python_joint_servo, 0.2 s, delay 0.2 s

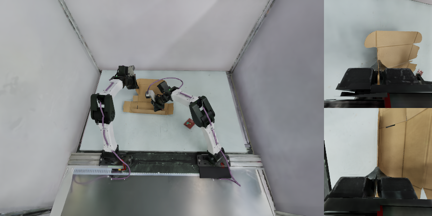R joints 37 129 100 -34 -39 -36, 344 69 54, -10 70 -70, 98 -4 -19, 1. L joints -5 119 94 -26 17 -10, 509 205 107, 58 -34 -74, -12 -93 33, 1. Camera -179 2 985, 50 2 -87, 1 -100 -1
right.servo_j([0.647, 2.256, 1.742, -0.601, -0.675, -0.635])
right.gripper.move(0.001)
left.servo_j([-0.095, 2.081, 1.640, -0.452, 0.292, -0.183])
left.gripper.move(0.001)

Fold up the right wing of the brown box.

right.servo_j([0.647, 2.258, 1.737, -0.617, -0.693, -0.637])
right.gripper.move(0.000)
left.servo_j([-0.226, 1.925, 1.403, -0.312, -0.034, -0.170])
left.gripper.move(0.000)
